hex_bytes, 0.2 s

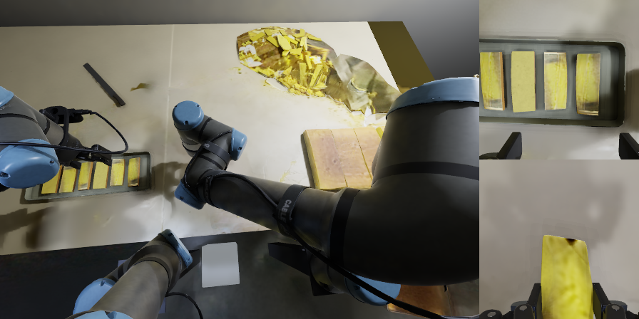R -118 717 272, 0 100 -1, 56 0 -83, 48. L -425 591 204, 1 100 -1, 99 0 13, 88. Camera 765, 4 93 36, 100 -4 0

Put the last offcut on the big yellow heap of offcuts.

8A27CD72C81380D7E571C80080080080080080000A
